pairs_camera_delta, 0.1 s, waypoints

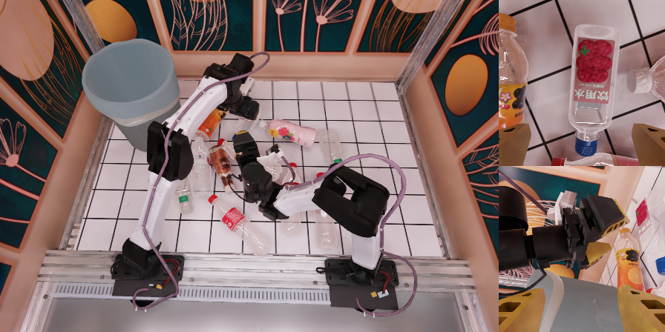R -13 -80 878, -15 -85 50, 19 47 86, 54. L -31 -183 1005, 14 17 97, 93 32 -19, 76. Camera 903, -1 -48 -87

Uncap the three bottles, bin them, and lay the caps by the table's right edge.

R: position x=-1 y=+0 z=-1 rotation rx=+0.3 ry=-0.1 rz=+0.5 grip=+1 | L: position x=-1 y=+0 z=+0 rotation rx=-0.2 ry=-0.4 rz=+0.3 grip=+1
